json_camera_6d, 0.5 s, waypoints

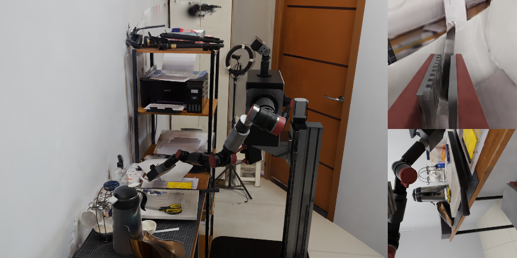R 243 163 2134, -87 32 -37, 15 90 41, 70. L -240 277 2069, -57 50 65, 61 -26 75, 6. Camera 1005, 0 -94 -34
{"right": {"position": [0.243, 0.163, 2.134], "rotation": [-0.463, -0.306, 0.832, 0.152, 0.897, 0.415], "gripper": 0.070}, "left": {"position": [-0.240, 0.277, 2.069], "rotation": [-0.546, -0.823, 0.160, 0.613, -0.262, 0.745], "gripper": 0.006}}

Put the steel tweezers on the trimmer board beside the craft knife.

{"right": {"position": [0.243, 0.163, 2.134], "rotation": [-0.463, -0.306, 0.832, 0.153, 0.897, 0.415], "gripper": 0.070}, "left": {"position": [-0.212, 0.216, 1.965], "rotation": [-0.556, -0.816, 0.158, 0.609, -0.271, 0.746], "gripper": 0.000}}
